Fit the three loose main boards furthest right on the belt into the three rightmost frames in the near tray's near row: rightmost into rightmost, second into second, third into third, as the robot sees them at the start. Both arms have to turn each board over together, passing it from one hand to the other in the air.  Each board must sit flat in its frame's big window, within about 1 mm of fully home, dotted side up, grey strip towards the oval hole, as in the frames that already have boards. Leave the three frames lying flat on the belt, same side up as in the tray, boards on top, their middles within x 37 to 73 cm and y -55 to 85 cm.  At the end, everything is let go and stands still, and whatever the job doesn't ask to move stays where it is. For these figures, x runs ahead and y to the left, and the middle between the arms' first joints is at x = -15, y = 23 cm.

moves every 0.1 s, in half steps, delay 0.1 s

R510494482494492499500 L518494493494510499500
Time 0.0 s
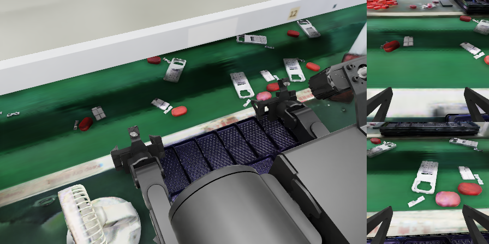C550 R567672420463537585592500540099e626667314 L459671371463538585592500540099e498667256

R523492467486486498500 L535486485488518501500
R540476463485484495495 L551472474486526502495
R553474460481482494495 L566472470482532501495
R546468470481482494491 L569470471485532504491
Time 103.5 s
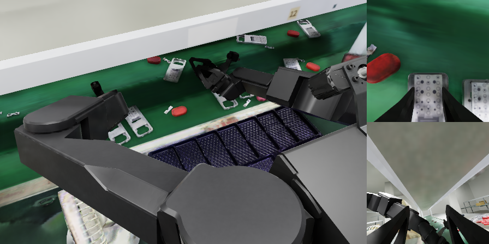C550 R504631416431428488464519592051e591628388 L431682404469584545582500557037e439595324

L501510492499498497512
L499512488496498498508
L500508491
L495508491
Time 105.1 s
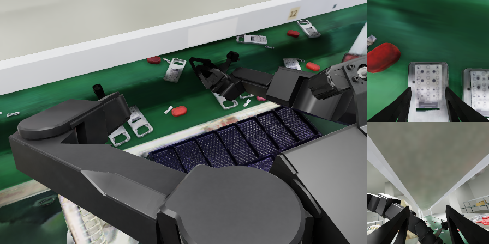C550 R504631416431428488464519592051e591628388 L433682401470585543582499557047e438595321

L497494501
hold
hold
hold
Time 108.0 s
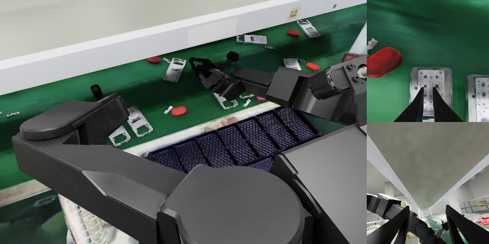C550 R504631416431428488464519592051e591628388 L431684401469584544581499558012e438596322

L497452501
L496438505
L480428506503500503538
L479430504503498503538
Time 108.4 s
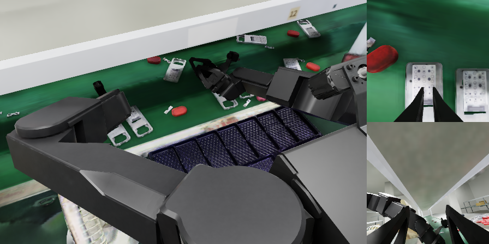C550 R504631416431428488464519592051e591628388 L434677401472585544582498557026e437593321

L485454500503498503523
L489474500504500502505
L487484499
L484486497
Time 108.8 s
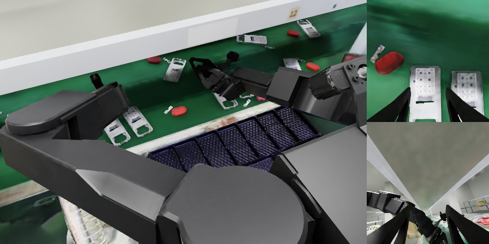C550 R504631416431428488464519592051e591628388 L434673402471585544582498557048e436590320

L484486497
L484486497
L487486499
L493488501
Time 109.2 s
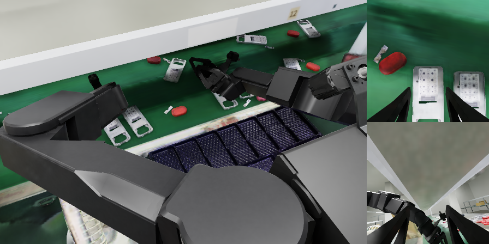C550 R504631416431428488464519592051e591628388 L432672401470585544582499558048e435589319

L499494502
hold
hold
hold
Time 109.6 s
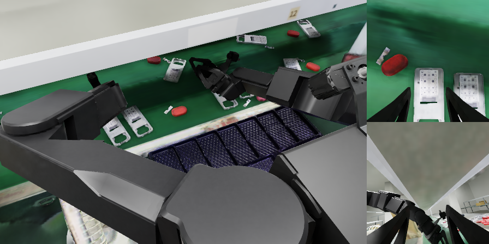C550 R504631416431428488464519592051e591628388 L432672401470584545582499558048e435589319

hold
hold
hold
hold
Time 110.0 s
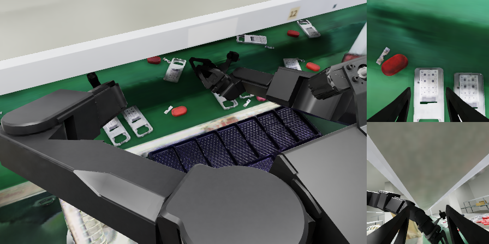C550 R504631416431428488464519592051e591628388 L432672401470584545582499558048e435589319

hold
hold
hold
hold
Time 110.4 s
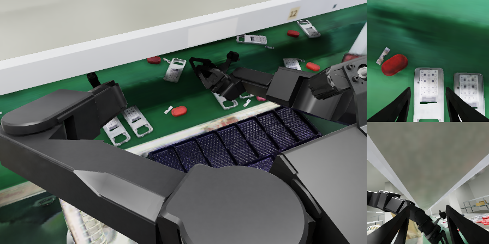C550 R504631416431428488464519592051e591628388 L432672401470584545582499558048e435588319

hold
hold
hold
hold
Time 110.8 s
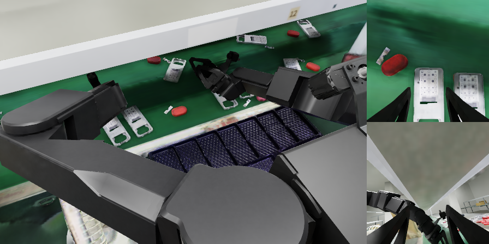C550 R504631416431428488464519592051e591628388 L432672401470584545582499558048e435588319

done
